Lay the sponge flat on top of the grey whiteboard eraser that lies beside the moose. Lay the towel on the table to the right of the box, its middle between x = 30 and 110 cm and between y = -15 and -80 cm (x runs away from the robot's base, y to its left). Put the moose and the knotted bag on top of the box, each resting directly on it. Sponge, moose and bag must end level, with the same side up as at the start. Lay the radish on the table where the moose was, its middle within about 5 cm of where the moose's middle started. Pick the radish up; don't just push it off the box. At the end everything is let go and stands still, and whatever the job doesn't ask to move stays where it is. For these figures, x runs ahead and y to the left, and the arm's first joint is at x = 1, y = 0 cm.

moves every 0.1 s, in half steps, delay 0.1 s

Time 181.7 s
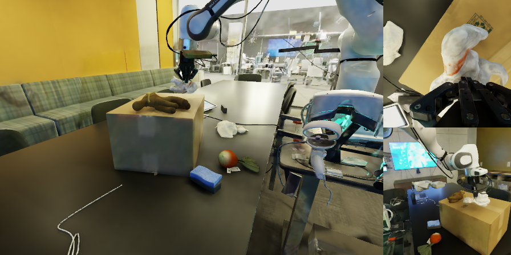C522 R492541490493599510413499451001e596429435

R472518505497498495500
R482514503
R489510501
R493510499
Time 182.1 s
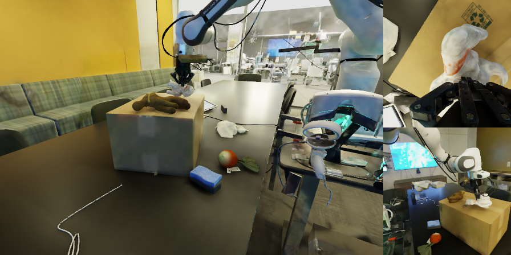C522 R488545492493599510413499451001e592434437

R495510496
R495512496
R497510497
R497506497
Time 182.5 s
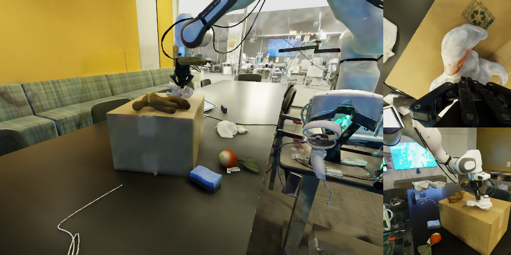C522 R488548492494599509413499451001e591435437

R497500497
R498496496500498497525
R498496496500498497525
R500496494500498497523
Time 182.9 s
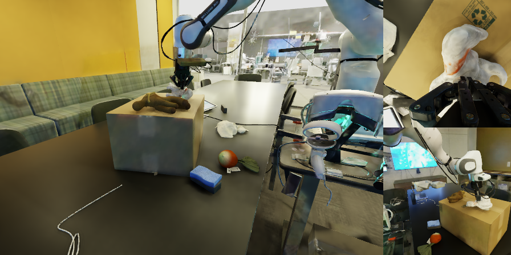C522 R487548492494599509413499451012e590436438

R501496496500500497513
R503498497
R503498497
hold
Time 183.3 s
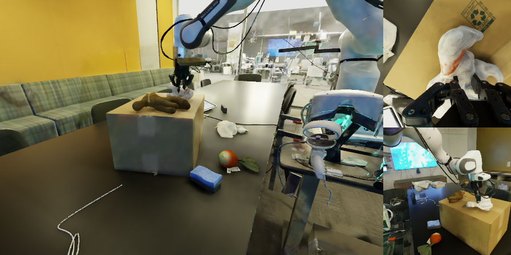C522 R487548491495599509413500451025e590436438

hold
hold
hold
hold
